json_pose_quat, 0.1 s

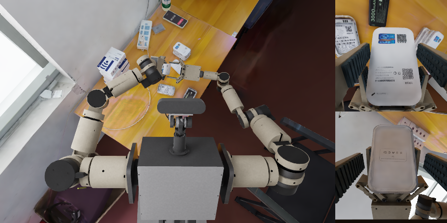R 561 34 149, 24 96 -16, -89 15 -43, 75. L 569 58 141, 36 -28 -89, 90 -15 41, 63. Camera -20 50 1215, 30 -1 -95, 0 -100 1
{"right": {"position": [0.561, 0.034, 0.149], "rotation": [0.587, -0.592, 0.479, 0.275], "gripper": 0.075}, "left": {"position": [0.569, 0.058, 0.141], "rotation": [0.228, 0.758, 0.609, 0.053], "gripper": 0.063}}

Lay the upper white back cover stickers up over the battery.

{"right": {"position": [0.554, 0.021, 0.161], "rotation": [0.587, -0.592, 0.479, 0.276]}, "left": {"gripper": 0.060}}
